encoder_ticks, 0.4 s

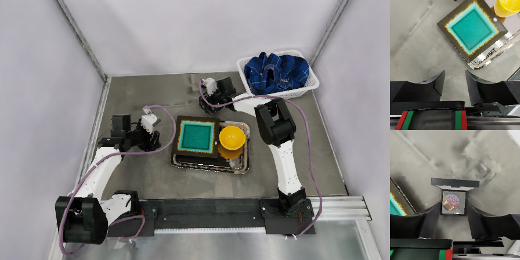R joints 25 132 93 -5 -16 -17, 507 -30 19, 51 54 -67, 74 -67 2, 68. L joints -4 61 39 -28 30 29, 264 220 120, 52 -54 -66, -70 -71 2, 57. Camera -167 7 938, 50 4 -86, -1 -100 -5
2338,3548,3105,1987,1865,1857,68,2004,2742,2490,1735,2392,2379,57

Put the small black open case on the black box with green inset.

2338,3510,3150,1895,1876,1854,56,2004,2742,2490,1735,2392,2379,57
